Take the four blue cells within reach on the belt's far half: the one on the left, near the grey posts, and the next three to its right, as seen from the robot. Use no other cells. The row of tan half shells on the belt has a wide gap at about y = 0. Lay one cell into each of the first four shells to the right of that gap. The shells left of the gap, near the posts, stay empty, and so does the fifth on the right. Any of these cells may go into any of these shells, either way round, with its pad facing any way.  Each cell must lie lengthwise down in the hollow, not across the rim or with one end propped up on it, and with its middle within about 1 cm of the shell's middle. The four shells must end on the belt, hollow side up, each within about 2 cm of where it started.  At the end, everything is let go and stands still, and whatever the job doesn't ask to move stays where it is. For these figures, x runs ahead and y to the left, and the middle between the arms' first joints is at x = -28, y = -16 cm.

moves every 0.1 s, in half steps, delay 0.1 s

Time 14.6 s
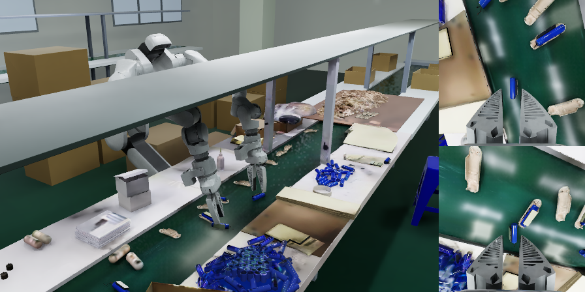C520 R497696587526596493526500597046e407594623 L538697649513598483436521574050e513585741

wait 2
R501516504 L496514498498500501500
R501532509501502502500 L492528496497500502500
R497542507 L493534500
R496542501 L495532503
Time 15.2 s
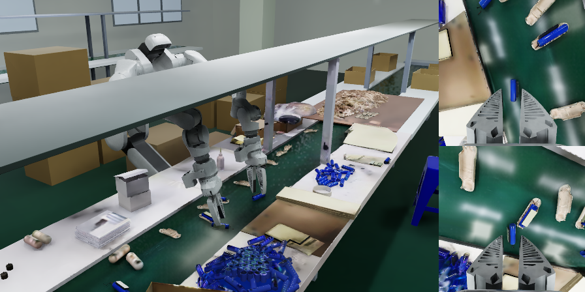C520 R498699588527596493526500596046e408595624 L538699648513597481436523574050e513587741

R494526499 L497520502500500500483
R494512499 L497510502500500500483
R495506496 L497504502500500500493e497494495
R495504496 L497504502e497494495
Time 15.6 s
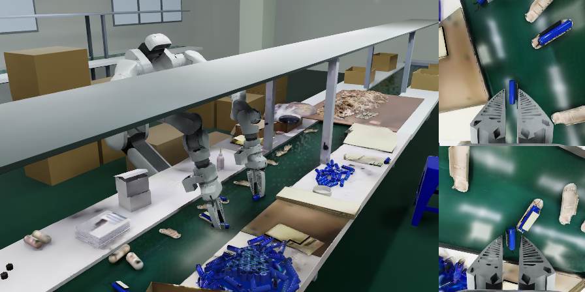C520 R498703589526596493527499596046e409597624 L537703648512597481436522574032e512588741

R495504496 L506496501
R495504496 L504498502
R496504498 L502504503
L499508503
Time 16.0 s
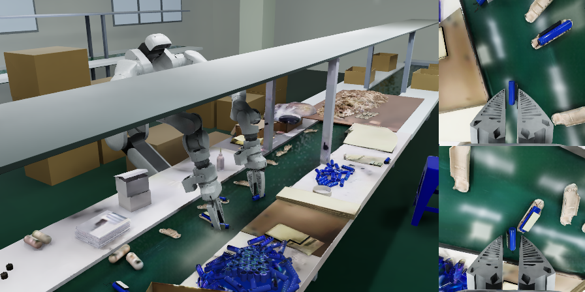C520 R497703589526596493527500596046e409597624 L537702648513597481436523574032e512588741

L499506503
R500498500 L498504501
R500498500500500500464 L498504501502500499479
R500498500500500500464 L498504501502500499479
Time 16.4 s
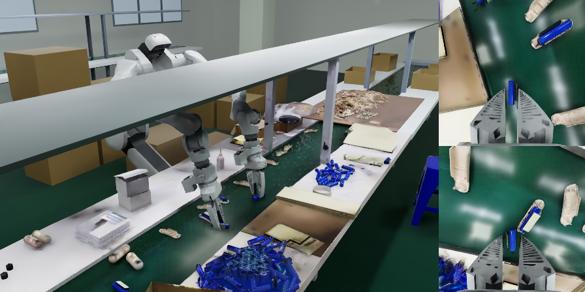C520 R497703589526596493527500596037e409597624 L537703648513597481436523573026e512588741

R500498500500500500482 L501502502500500500490
R500500500500500500487 L499502503501500502491
R500500500500500500487 L499502503501500502491
R500498500500500500487 L499502503
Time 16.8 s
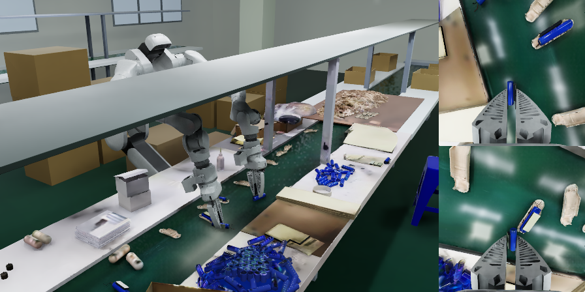C520 R497703589526596493527500596024e409597624 L537703647513597481436523573021e512588740

R500476500500502500490 L498492504
R499454503503504501490 L498482504
R499444513511526502490 L494468509494500502490
R502442521517546503490 L492458513489502502490
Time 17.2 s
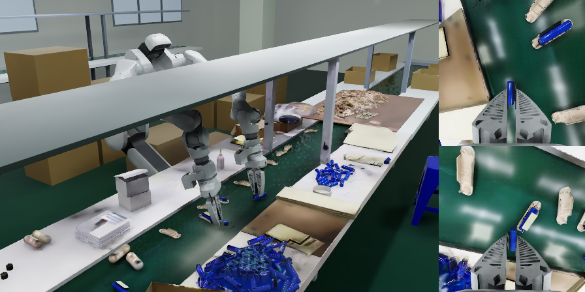C520 R496699589525597494531498595024e409595624 L537701648513597480436523574021e514587743

R492462524521554506490 L498464523479504502490e560490590
R490480528521558506490e503498501 L496472527472506502490
R488490529520564508490 L496482544471510503490
R492488524521574510490 L488492554468516502490
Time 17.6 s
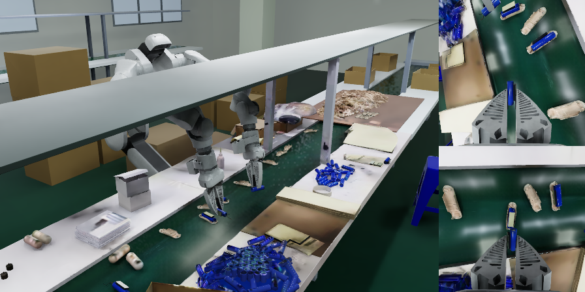C520 R496692596519598499565488575024e410595624 L535693651511593464440535572021e524586760

R491488526522582512490 L481500561473522499490
R487492531522584514490 L480502564478528496490
R485498532520582516490 L482502560487534492490
R485502532518580517490 L482506563495536489490
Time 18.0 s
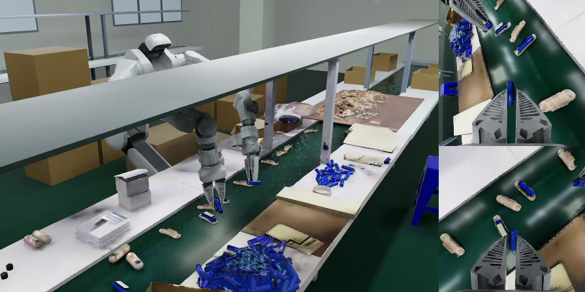C520 R494689602512599506596487525024e407595624 L531691661504584446454549574021e529590786

R485502534518580519490 L481500551501536487490
R488500537516580521490 L485496546504538485490e497486536
R492498539513580520490e523484502 L484498544512540485490e499484517
R496496541512578521490e531480503 L481504544516540487490
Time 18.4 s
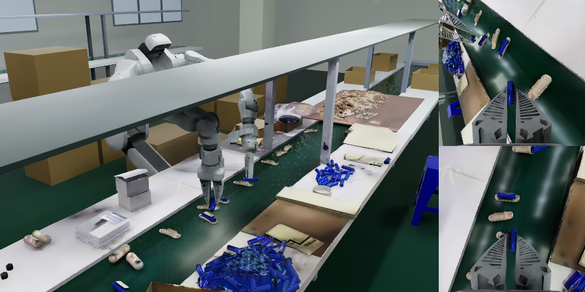C520 R490690609503599513594502467024e408595624 L528692671498585447481552583021e529587796

R498492533508578523490 L488504539518542488490
R497496536507578524490 L490504538520542487490
R492500539506578527490 L489504531521542488490
R497500543506578527490 L488506529522540490490
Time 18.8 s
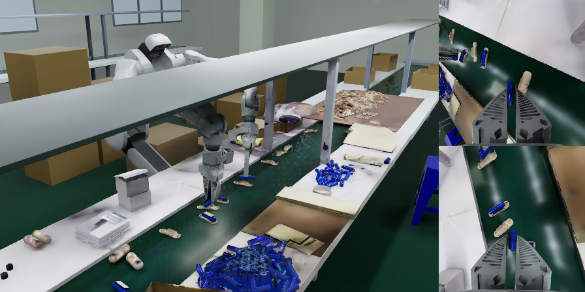C520 R488690615495598519560518422024e416593626 L525693680492591460511541591021e530583794

R496506544504578528490e574500532 L493508522519534492490
R496512544504578531490e580504540 L493510519516528494490
R499516527499560524490 L496516512511520498490
R502526525499544520490 L497520509506512498490
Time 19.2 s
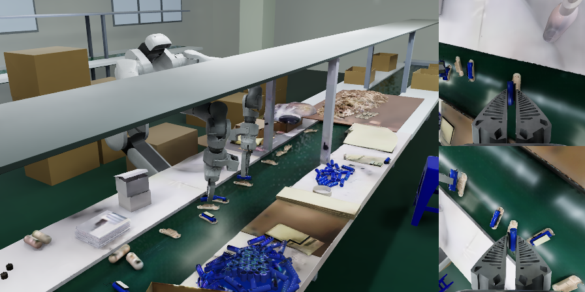C520 R486692622488596527506528404024e429595632 L524695684489595472532530590021e530580785

R499530520502524511490 L500518507504506499490
R502526513502508503490e517504515 L498514504
R501516509e507496503 L495510503
R511500498 L495506503
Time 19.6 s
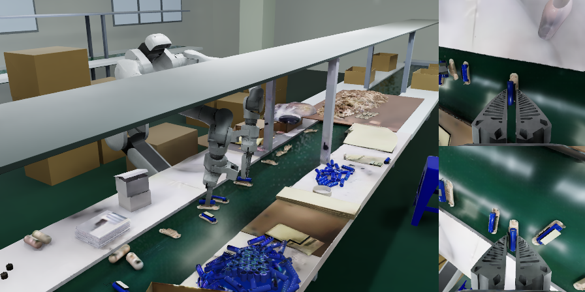C520 R485698625485594530488528405024e436598637 L524698685489596475536527589021e530580783

R508496502 L497504502
R504498502 L497504502
R504498502 L494504502
R504498502 L494504502
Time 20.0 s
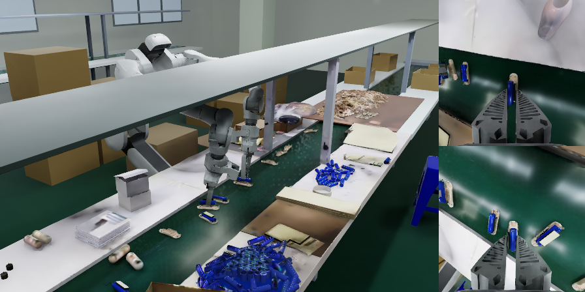C520 R486698625485595529489528405024e437597637 L524698685489596475536527589021e530581782

R504498502
hold
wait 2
R507500503499504498490 L494500502
R513500506499508496490 L489498502501502502490
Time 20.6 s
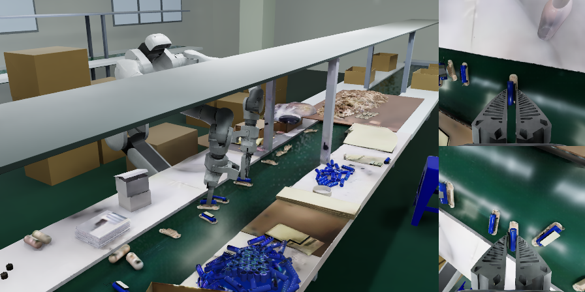C520 R487697625486595529489528405024e437597637 L523698685488596475536527589021e530581782

R504510507502506499490 L494508502
R494520502 L498516501
R494514502 L500512500
R493508500e503492501
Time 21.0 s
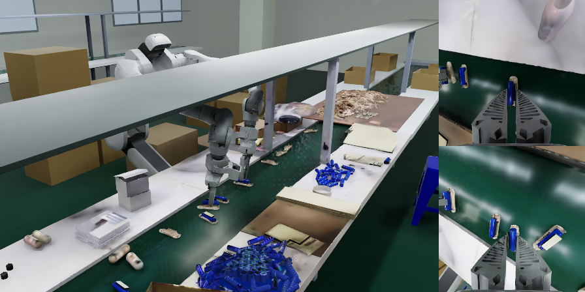C520 R488699626489595530486528405024e437598638 L522700686488596476537527589021e530581782

R494504499e503490501
R506496494
L501498502
R497498499
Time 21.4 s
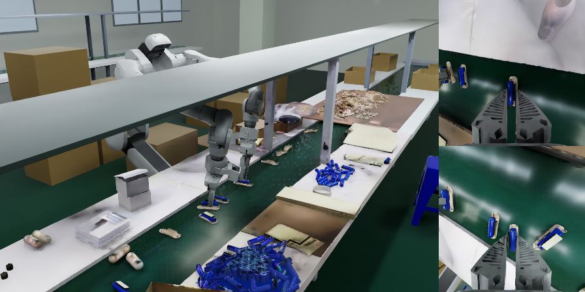C520 R488699626488595530486528405024e437597637 L522700686487596476537527589021e530582782

R497498499498500501514 L503498501500500500514
R499500498498500501512 L502498499500500500512
R501498502500500500509 L500498500500500500509
hold
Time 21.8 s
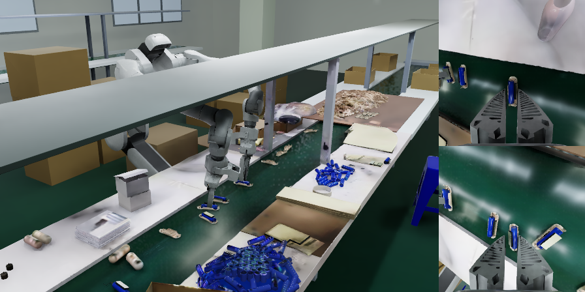C520 R487700625488595529486527405033e437597637 L522700686487596476537527589030e530582782

hold
hold
R500480500 L502480499
R500460500 L500460500
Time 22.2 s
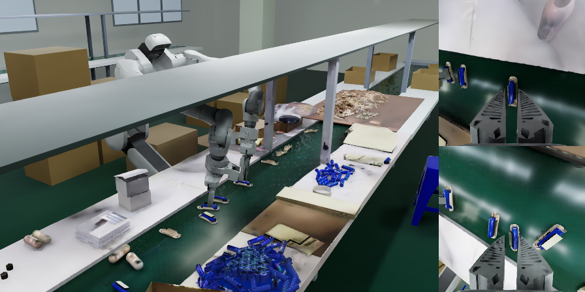C520 R488699626488595529487528405033e436596637 L522700686487596476537527589030e530581782

R499460498503502493500 L510452501495500503500
R497470499508502487500e454460461 L523456502490500507500
R497468495511504481500e434458452 L534460501482500512500
R507456486509504474500 L547462498475500517500
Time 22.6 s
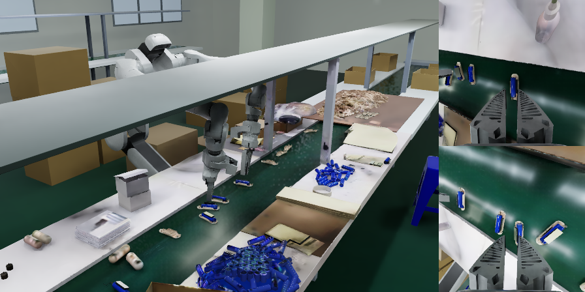C520 R487692628493594534487533406033e430591632 L525692685484594471536533587030e530578786

R505466489508504480500 L538476503482498512520
R503480493504502488500 L523490506492498506520
R504490499501500494500 L508496502497500502510
R504496499e495488496
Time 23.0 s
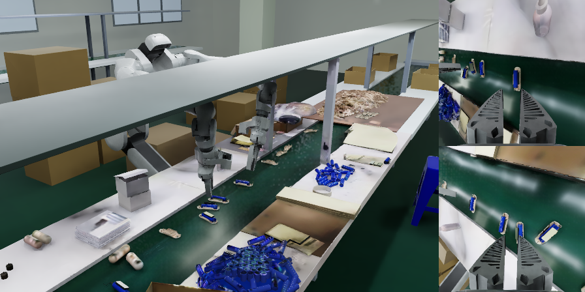C520 R487687626504592538489538408033e420587626 L531687685478589461533545583048e530578791

R504498499e499490498
R506498494
R505500497
R503502498
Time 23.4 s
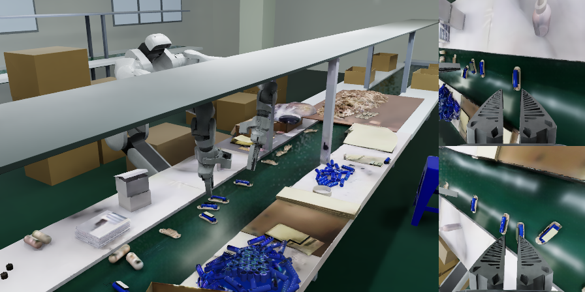C520 R487686626505592539489539409033e420586626 L531687685478589461533545583049e530578791

hold
hold
hold
hold
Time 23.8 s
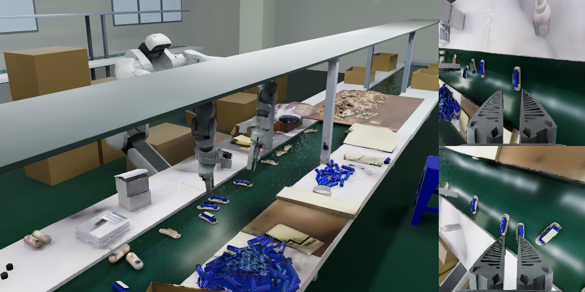C520 R488686626505592538489539408033e420586626 L531687685477589461533545583049e530578791

hold
hold
hold
hold
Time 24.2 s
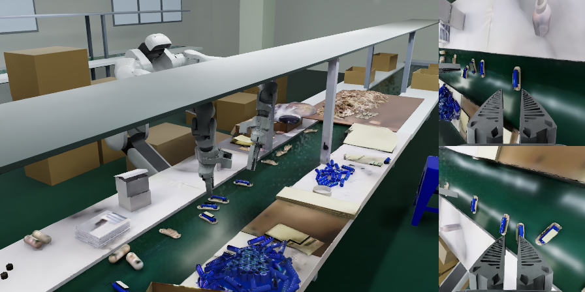C520 R488686626505592538490539408033e420586626 L531687685477589461533545583049e530578791

hold
hold
hold
hold
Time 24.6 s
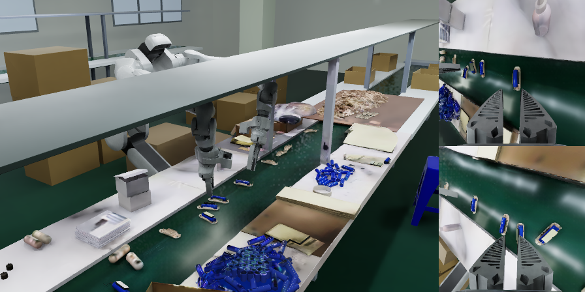C520 R488686626505592538490539408033e420586626 L531687685477589461533545583049e530578791

hold
hold
hold
hold
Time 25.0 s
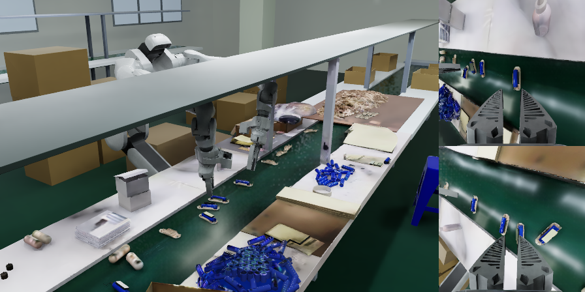C520 R488686626505592538490539408033e420586626 L531687685477589461533545583049e530578791

done
